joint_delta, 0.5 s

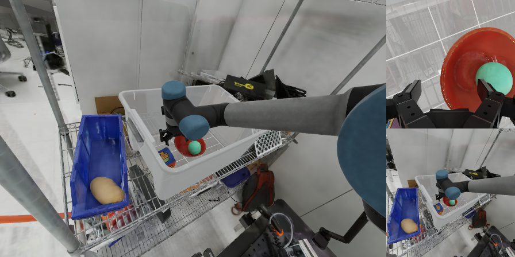R joints -181 -41 78 -130 -107 15, 748 52 77, 5 -29 -96, -29 -92 26, 77. Camera 370 371 571, 55 -56 -62, -53 -81 26

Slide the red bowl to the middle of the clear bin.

R500482490528500500508
